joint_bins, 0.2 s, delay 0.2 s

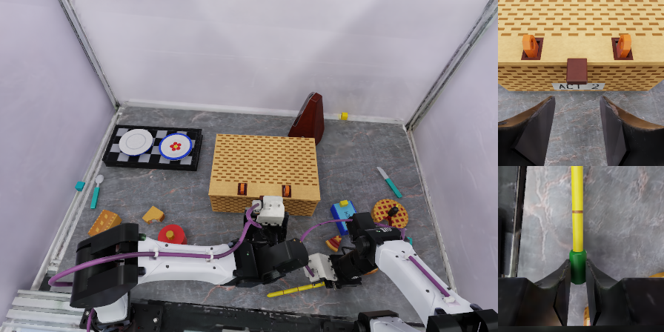R joints 10 70 33 -58 -28 -95, 131 -230 40, -16 45 -88, 96 27 -4, 18. L joints -74 103 65 -10 -70 -46, 253 -35 153, 96 3 -27, 4 -100 1, 51. Camera -83 -12 884, 55 3 -83, 8 -100 2

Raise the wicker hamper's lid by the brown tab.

127 128 128 127 128 127 0 128 128 128 128 128 128 147
